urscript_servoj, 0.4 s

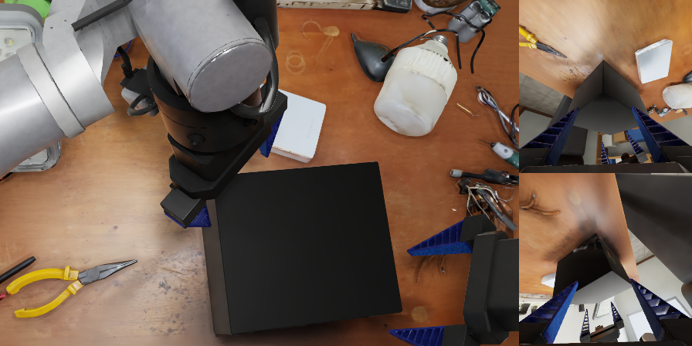R joints -69 -93 97 -146 111 -25 -81, 171 -111 162, -2 52 -85, -87 41 27, 102. L joints -57 50 -46 -106 87 91 -22, 293 85 165, -20 -23 -95, 76 -65 0, 102. Camera 146 204 847, 22 -21 -95, -4 -98 20
servoj([-1.2006, -1.6168, 1.6977, -2.5446, 1.9295, -0.4299, -1.4086]) # right
rq_move(4) # right
servoj([-0.9939, 0.8641, -0.8005, -1.8424, 1.5154, 1.5888, -0.3768]) # left
rq_move(3) # left

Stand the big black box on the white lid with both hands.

servoj([-0.8756, -1.4884, 1.5725, -2.5242, 2.5629, -0.4765, -0.8544]) # right
servoj([-0.9309, 0.8263, -0.8482, -1.7911, 1.4362, 1.5255, -0.3264]) # left
rq_move(0) # left
